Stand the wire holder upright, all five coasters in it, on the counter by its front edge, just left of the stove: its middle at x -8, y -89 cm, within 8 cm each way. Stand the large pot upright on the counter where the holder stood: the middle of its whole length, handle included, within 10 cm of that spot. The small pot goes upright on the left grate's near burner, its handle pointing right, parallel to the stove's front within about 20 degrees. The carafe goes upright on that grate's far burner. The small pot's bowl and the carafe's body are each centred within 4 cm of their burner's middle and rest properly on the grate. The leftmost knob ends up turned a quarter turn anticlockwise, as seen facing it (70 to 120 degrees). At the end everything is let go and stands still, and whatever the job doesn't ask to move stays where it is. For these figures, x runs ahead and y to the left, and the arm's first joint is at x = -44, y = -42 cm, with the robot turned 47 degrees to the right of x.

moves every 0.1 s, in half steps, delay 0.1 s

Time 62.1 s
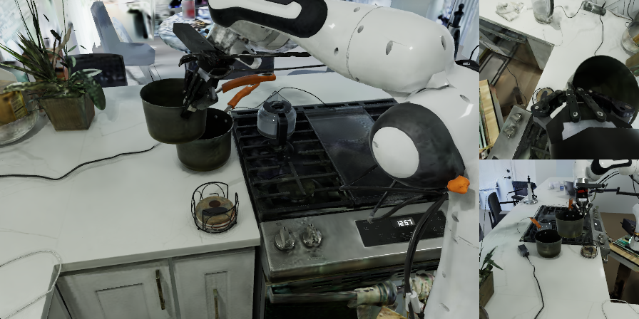C538 R469621448447583481452489587005e570573360

R581506498502496494495
R585506499502496494495
R589506498503494495495
R599506499503494495495
R581504498503496495495
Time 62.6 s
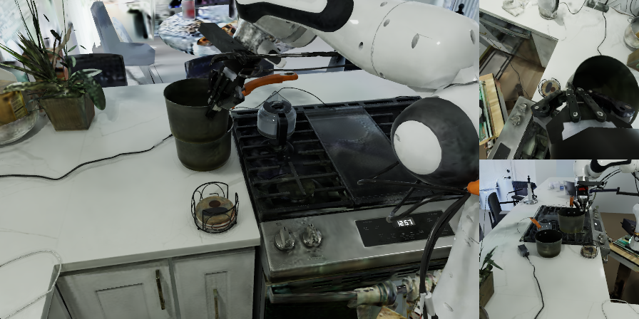C538 R484622449448583480451490586005e576571357

R583502499503496495495
R587502498502494494495
R598502498502494494495
R579504500502496494495
R582506501503496495495
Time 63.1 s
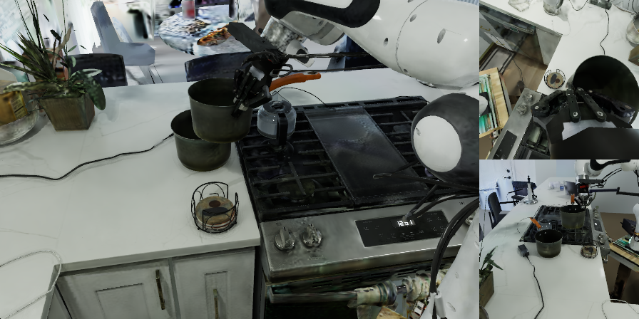C538 R499622450448583479450490586005e581569354

R585512499503494495495
R595514500502494494495
R577512499502496494495
R579520500502496494495
R581528500502494494495
